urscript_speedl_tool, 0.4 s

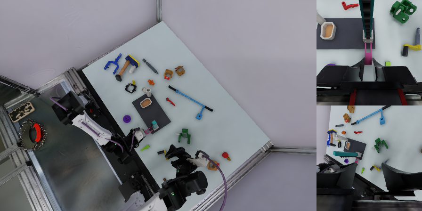R 98 762 -24, 19 60 78, 74 43 -52, 85. L -95 914 69, 72 51 46, 54 -1 -84, 24. Camera 955, 0 97 26, 100 0 0

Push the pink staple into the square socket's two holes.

speedl(in_tool([0.000, 0.000, 0.000, 0.00, 0.00, 0.00]), a=5) # right
rq_move(0) # right
speedl(in_tool([0.003, 0.000, 0.006, 0.00, 0.00, 0.00]), a=5) # left
rq_move(219) # left
